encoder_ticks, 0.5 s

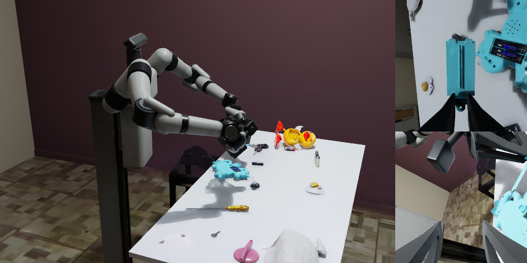R joints -48 59 -48 -95 61 42 -85, 429 -113 173, -35 91 -23, 62 4 -78, 43. L joints -40 54 -53 -114 -16 -12 -31, 499 -1 123, 29 -76 -59, -57 35 -74, 12. Torso joints 702. Base. Camera 594 -1749 807, -16 93 -34, 99 17 0
1503,2721,1499,967,2744,2522,1081,43,1591,2664,1442,750,1866,1915,1694,12,702,0,0,2048

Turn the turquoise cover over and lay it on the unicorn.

1562,2694,1499,1003,2856,2561,1078,44,1614,2679,1472,758,1718,1705,1805,8,702,0,0,2048
